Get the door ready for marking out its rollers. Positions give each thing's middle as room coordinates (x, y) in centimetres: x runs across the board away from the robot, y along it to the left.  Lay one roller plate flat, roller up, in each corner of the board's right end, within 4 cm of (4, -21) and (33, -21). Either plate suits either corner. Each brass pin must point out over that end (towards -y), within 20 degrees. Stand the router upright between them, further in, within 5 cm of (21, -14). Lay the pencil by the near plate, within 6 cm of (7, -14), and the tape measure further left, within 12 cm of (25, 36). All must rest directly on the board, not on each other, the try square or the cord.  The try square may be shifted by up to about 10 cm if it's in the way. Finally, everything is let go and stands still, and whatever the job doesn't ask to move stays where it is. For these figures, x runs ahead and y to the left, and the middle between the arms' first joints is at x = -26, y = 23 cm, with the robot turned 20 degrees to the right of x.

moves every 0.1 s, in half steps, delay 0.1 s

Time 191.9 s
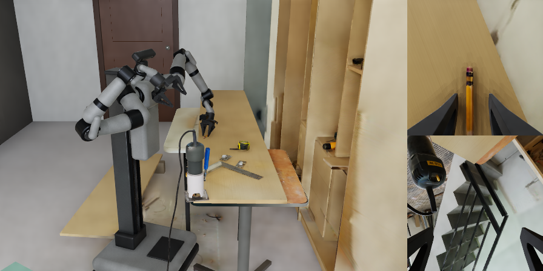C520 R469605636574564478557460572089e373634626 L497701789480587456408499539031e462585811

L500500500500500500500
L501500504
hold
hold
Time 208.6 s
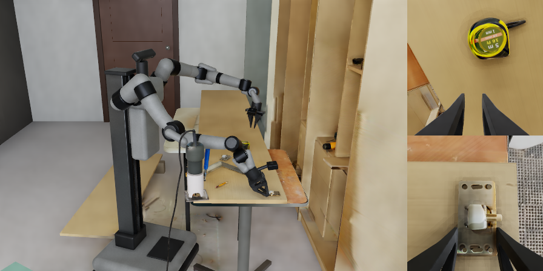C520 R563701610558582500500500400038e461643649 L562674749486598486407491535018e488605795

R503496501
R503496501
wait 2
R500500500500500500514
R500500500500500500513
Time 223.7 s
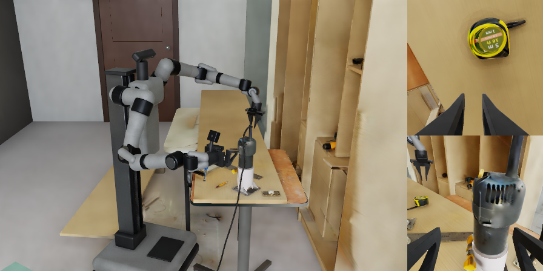C520 R520649617571504570570499429073e412664632 L562674749486598486407491535018e488605795

R475438588478492527500
R486450601476492532500
R508478614475496537500
R527494616474500539500
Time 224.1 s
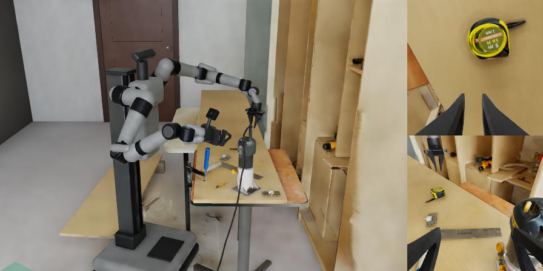C520 R517640637565529570572505431073e409657626 L562674749486598486407491535018e488605795

R536508617474502539500
R541508606473506536500
R539510601473504531500
R536512598474500527500e598432500
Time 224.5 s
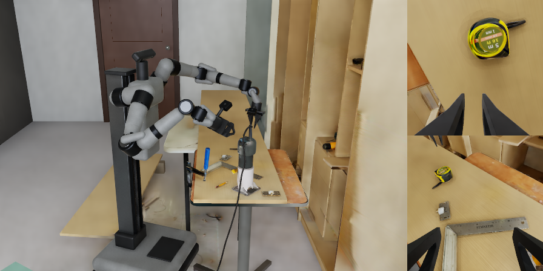C520 R524645660552559562569514429073e422646622 L562674749486598486407491535018e488605795

R531526591470494522500e587428506
R524540583466488523500
R520552584463484522500
R522556584462482518500
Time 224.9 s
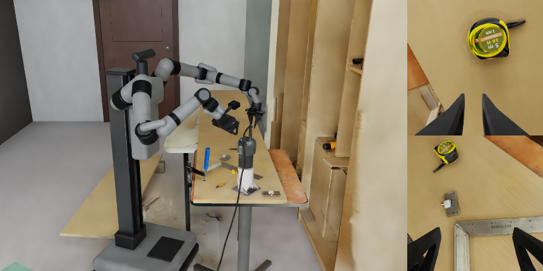C520 R528656679535579550572511431073e440633625 L562674749486598486407491535018e488605795

R517566587460480519500
R513572589459480521500e593436575
R508580586460482519500e587450587
R503584584459484517500
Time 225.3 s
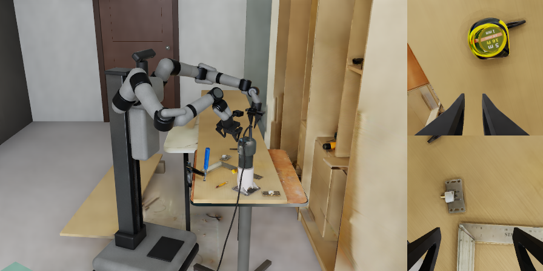C520 R530673695516594529579505439073e456624639 L562674749486598486407491535018e488605795

R495592580462484518500
R493594581464484517500
R496568565473488512500
R496546553480490509500
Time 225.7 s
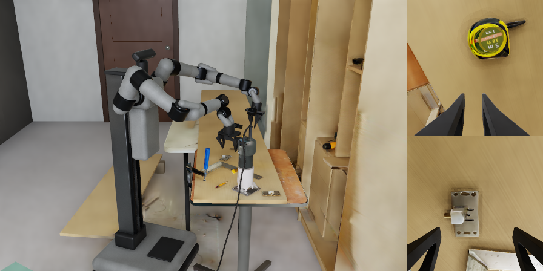C520 R527693709502600505584501446073e468621657 L562674749486598486407491535018e488605795

R500518530489494504500
R503506508494498500500
hold
R502500493
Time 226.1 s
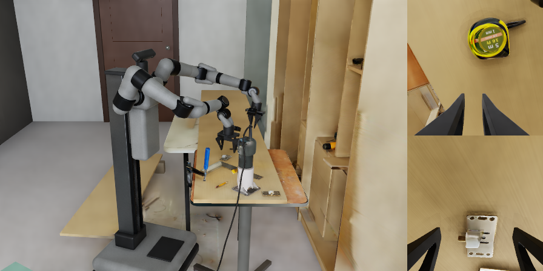C520 R527695714500600501586501448073e471621666 L562674749486598486407491535018e488605795

R502500493
hold
R503500497
hold
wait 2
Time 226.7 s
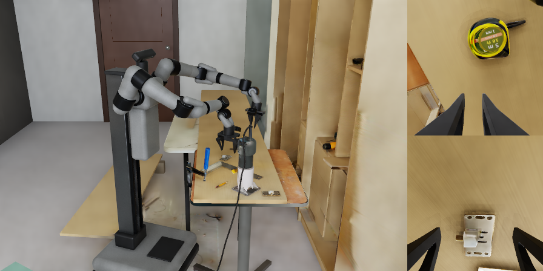C520 R528695713500600501586500448073e471621666 L562674749486598486407491535018e488605795

hold
R499504496500500500489
R498508490500502500489
R498510488500504500493
